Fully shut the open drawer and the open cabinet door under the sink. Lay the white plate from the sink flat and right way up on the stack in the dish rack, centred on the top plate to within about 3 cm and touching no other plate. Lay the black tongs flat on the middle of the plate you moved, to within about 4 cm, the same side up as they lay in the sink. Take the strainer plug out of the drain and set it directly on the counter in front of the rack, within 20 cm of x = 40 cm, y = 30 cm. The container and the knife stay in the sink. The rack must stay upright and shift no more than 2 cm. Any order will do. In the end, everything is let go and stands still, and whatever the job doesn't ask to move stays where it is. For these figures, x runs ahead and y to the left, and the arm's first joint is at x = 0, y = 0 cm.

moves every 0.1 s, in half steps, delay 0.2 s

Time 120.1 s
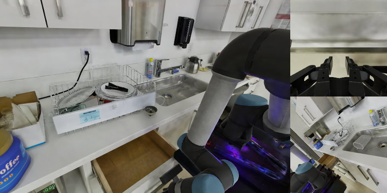C530 R533666327471588537579500561028

R491502511
R493500510
R493500510
R493500512
R491500513
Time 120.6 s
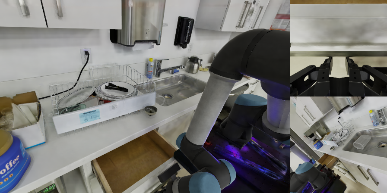C530 R532666329471588537579500561028

R491500515
R489500517
R487500521
R486500525
R484500527
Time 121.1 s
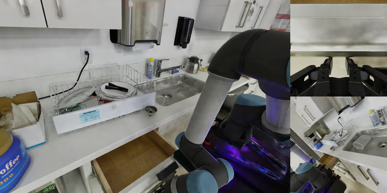C530 R530666331471588537579500561028

R486500525
R484500525
R484500527
R482500527
R482500529
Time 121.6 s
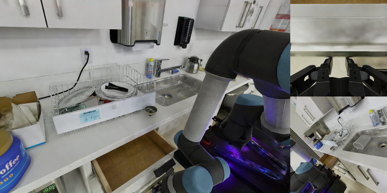C530 R528666334471588537579500561028

R482500529
R482500529
R482500529
R482500529
R480500531
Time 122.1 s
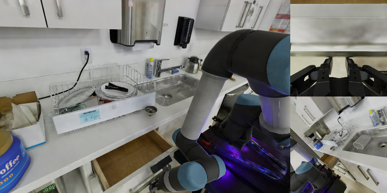C530 R525666337471588537579500561028

R480500531
R480500531
R484500527
R484500527
R484500527
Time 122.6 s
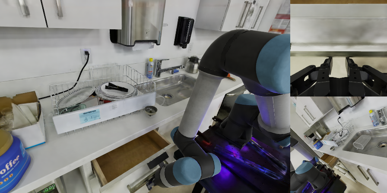C530 R522666341471588537579500561028

R482500527
R482500529
R480500529
R480500529
R480500529
